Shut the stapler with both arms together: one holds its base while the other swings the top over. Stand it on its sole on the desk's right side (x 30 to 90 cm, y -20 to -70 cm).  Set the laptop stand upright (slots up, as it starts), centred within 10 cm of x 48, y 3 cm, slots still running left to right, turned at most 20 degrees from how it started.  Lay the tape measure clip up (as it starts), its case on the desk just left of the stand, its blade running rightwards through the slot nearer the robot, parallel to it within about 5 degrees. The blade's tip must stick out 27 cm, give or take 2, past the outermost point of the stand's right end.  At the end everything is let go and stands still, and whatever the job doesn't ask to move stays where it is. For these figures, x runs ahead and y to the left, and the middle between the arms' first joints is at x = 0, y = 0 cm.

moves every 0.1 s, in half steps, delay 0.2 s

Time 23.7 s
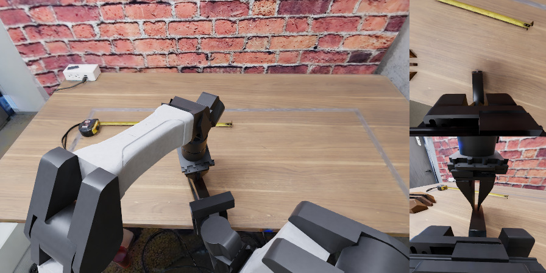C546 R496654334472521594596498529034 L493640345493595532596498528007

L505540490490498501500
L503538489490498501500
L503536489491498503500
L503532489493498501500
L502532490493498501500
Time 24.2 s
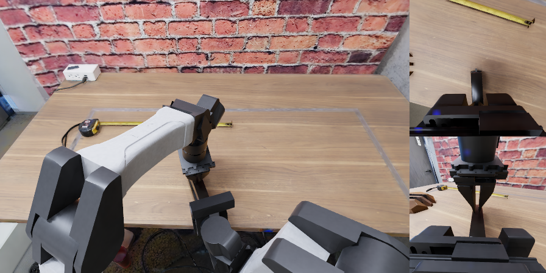C546 R496654334472521594596498529034 L494641345494595531596497528007

L502528490494498503500
L502520493
L500508497
L497508497
L497508497
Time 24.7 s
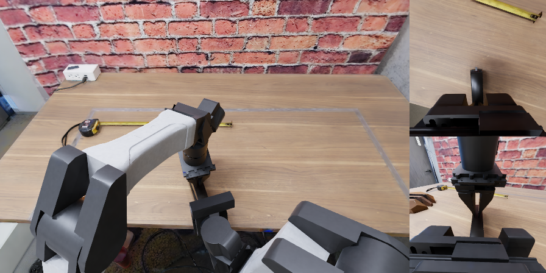C546 R496654334472521594596498529034 L494644344494596528596497529007

L497508497
L496506498
L497504500
L497504500
L497504500
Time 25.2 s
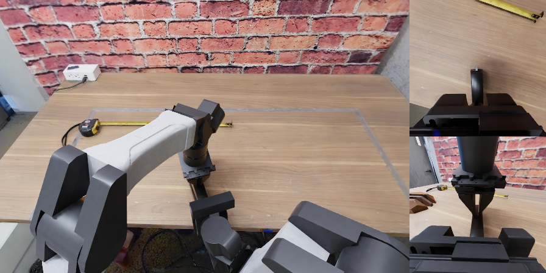C546 R496654334472521594596498529034 L494645344494596528596497529007

L497504500
L497504500
L497504500
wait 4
L497474500506500497512
L499450501512500495512
L476438503512510495506
L452424507510520493500
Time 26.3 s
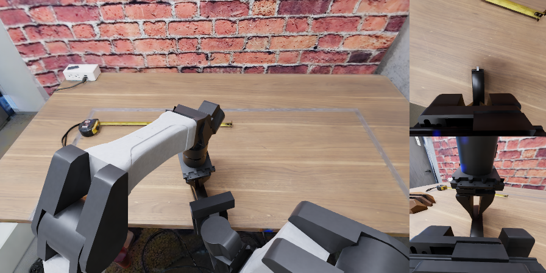C546 R497654334473521594596498528034 L493646344492596528595500530020

L438420506509528495500
R510470502 L425426510507536499500
R521446502 L433430510507544496500
R523434504 L459430506510542493500
R542432507504504504490 L464432506510546493500
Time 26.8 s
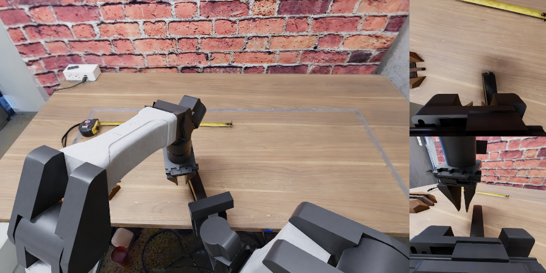C546 R496652334472523593596497529034 L480642345492596527598503518020

R565454502500506500490 L461436509510548493500
R565482494495504494490 L470440509512542492500
R577504491493506493490 L470440509512538492500
R584516490495506494490 L474440510514538492500
R599522489493508493490 L471438513514540492500
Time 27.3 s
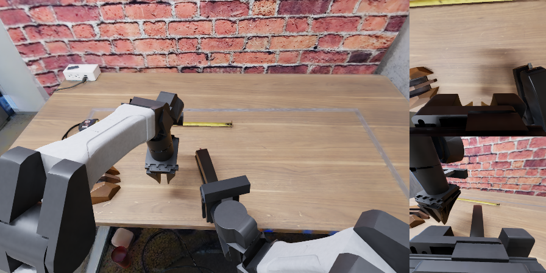C546 R504638337477517596597500523034 L470642344496597523600505496020

R578520490495506494490 L480438513516532491500
R573512490496506496490 L478440515517532492500
R574512489496506498490 L477440513516534493500
R591514489494508497490 L471440513516536493500
R574514489494506497490 L478440515517530492500
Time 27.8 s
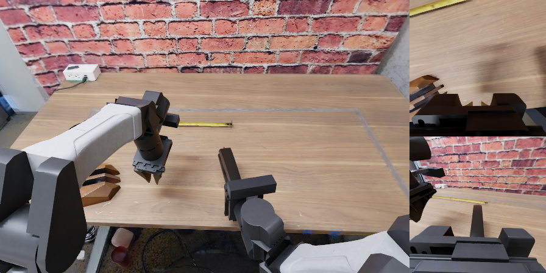C546 R520639338485518597599499516034 L463641345500598522597505478020

R571516488496504496490 L477440513516532493500
R573516487496502498490 L477440513516534493500
R588518486494506497490 L470440514516536493500
R568518485494504497490 L476440512516530493500
R563516485494502497490 L476440512516532493500
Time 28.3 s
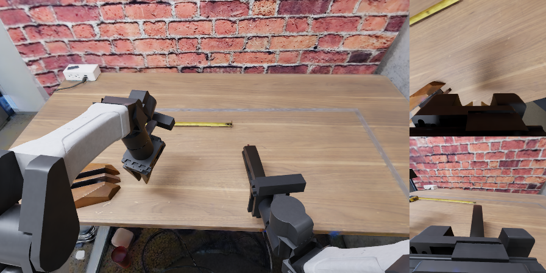C546 R538639340495518598600499506034 L456641346503598520592505462020

R567516484494502497490 L476440512514534495500
R584518485494506497490 L471440513514536495500
R564518484494502497490 L478440518517530495500
R560520485493500498490 L477440522519532494500
R564518484494500500490 L475440523519534494500
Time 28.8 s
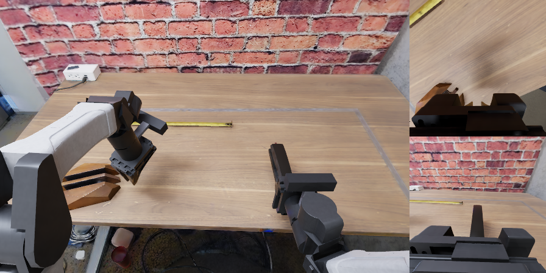C546 R553639341504518598600499497034 L448642345505598516585504448020

R578518484494504500490 L469438523517536495500
R556518481494502500490 L476438525520530495500
R552518482493500498490 L478438529521532497500
R557518482494500500490 L475440532521534497500
R576518484494504500490 L468440530519536496500
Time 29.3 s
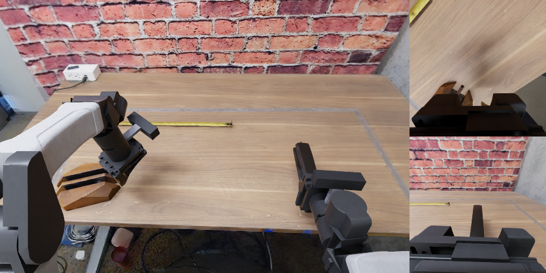C546 R567640342510518598600499490034 L441641344508599514575503434020

R556518484 L475442532519530496500
R550520486494500500490 L475446532519532496500
R554520491494500500490 L473452530517534498500
R570522493493504501490 L468456530517536498500
R553524495492502500490 L473458530516530496500
